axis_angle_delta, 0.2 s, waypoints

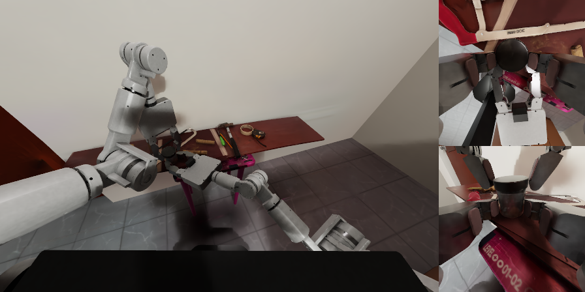R 559 252 39, 55 79 -28, 81 -58 -3, 58. L 567 265 83, 1 0 -100, 71 -70 1, 69. Base. Camera 59 0 633, 71 0 -70, 0 -100 0

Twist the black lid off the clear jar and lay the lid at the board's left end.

right position: 0.1 0.0 0.0; rotation: -0.20 -0.95 -0.25 0.4; gripper: 5.7
left position: 0.1 0.3 0.3; rotation: -0.01 -0.01 1.00 37.6; gripper: 6.9
base: 0.0 0.0 0.0
